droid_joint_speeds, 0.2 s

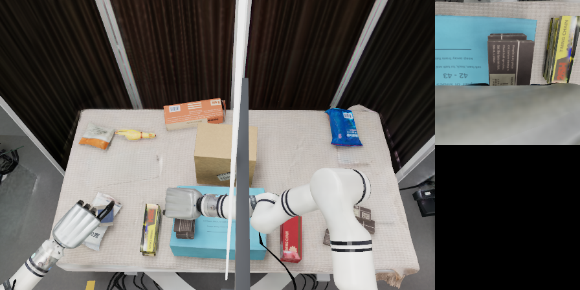R joints 102 -76 3 -99 -53 26 -45, 323 131 179, -1 0 -100, 1 100 0, 47, tips -19 87 125, -34 125 144, -31 76 88, -43 78 70, -59 76 60. L joints 9 -88 -57 -47 -15 -95 170, 300 362 207, 56 -34 -76, 43 -66 61, 87, tips 2 72 139, 15 145 149, 19 75 87, 34 77 76, 49 78 63. Camera -33 17 1200, 49 2 -87, 3 -100 -1

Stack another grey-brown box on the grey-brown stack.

[-0.04, -0.10, -0.03, 0.06, -0.02, 0.05, -0.03, 0.74, 0.000, 0.000, 0.000, 0.000, 0.000, 0.000, 0.000, 0.000, 0.000, 0.000, 0.000, 0.000, 0.000, 0.000, 0.000, 0.00, 0.00, 0.00, 0.00, 0.00, 0.00, 0.00, 0.14, 0.000, 0.000, 0.000, 0.000, 0.000, 0.000, 0.000, 0.000, 0.000, 0.000, 0.000, 0.000, 0.000, 0.000, 0.000]
